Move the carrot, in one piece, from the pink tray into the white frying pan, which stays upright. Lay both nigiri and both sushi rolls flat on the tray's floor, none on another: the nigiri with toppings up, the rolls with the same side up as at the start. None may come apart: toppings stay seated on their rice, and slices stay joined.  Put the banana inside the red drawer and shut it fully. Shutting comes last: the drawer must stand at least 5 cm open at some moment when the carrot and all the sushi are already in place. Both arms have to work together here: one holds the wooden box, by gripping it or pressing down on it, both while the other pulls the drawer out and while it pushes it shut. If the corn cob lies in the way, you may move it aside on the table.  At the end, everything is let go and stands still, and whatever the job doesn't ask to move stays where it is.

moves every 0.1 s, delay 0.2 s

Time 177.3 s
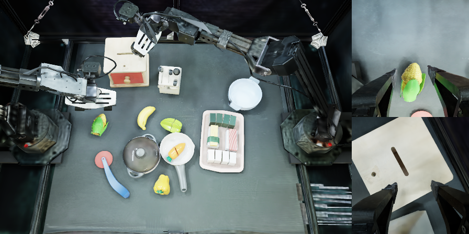C567 R467690397449583522540501591048 L434708349493596528600506505046

R500498500 L526494536523499493500
L529493532521501491500
L530493526519502491500
L530492522516503490500
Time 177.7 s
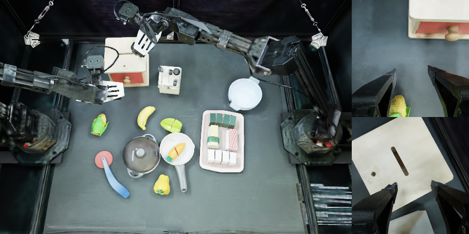C567 R467690397449583522540501591048 L441707362496585552599497512046

L530492517514504491500
L526494512511504492500
L522494508508504493500
R500498499 L515495504505503496500
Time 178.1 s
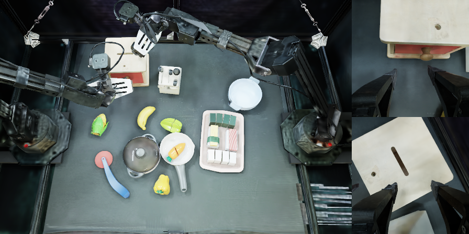C567 R467690397449583522540501591048 L449706369506574567598484509046

L509496502503502498500
L505497501
R499498499 L503497501
R500498500 L503498500
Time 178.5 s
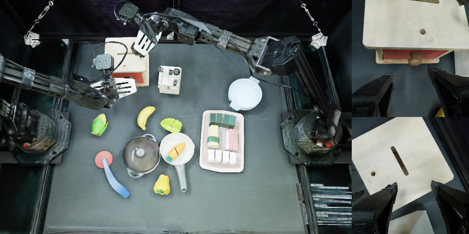C567 R467690397449583522540501591048 L453705371510570571598480506046

L503498500
R500498501 L503498500
hold
hold
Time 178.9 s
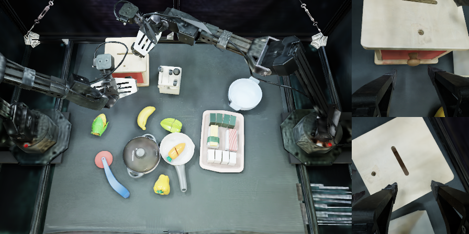C567 R467690397449583522540501591048 L454705371511570571598480505046

hold
R500498501
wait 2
R500500499 L501504503
R501503499 L503509507500499500500
R501503499 L502510507
R501509498 L501510510
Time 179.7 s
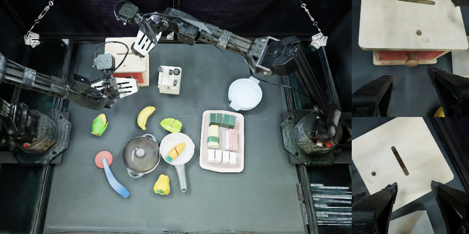C567 R467690397449583522540501591048 L455705371511569571598479505046

R501511499 L501511512
R501515498 L500512514
R501512498 L499510512
R502513499 L500509512
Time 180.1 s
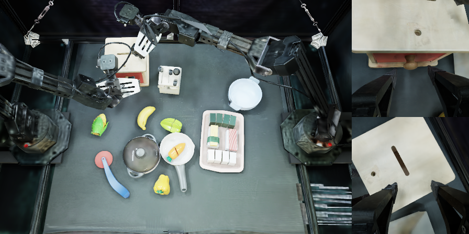C567 R467691397448583522540501591048 L456709374511569571598479505046

R501515498 L500509512
R501515499 L498507509500499500493
R502516499 L498503505500499500493
R501515499 L497502503500499500489
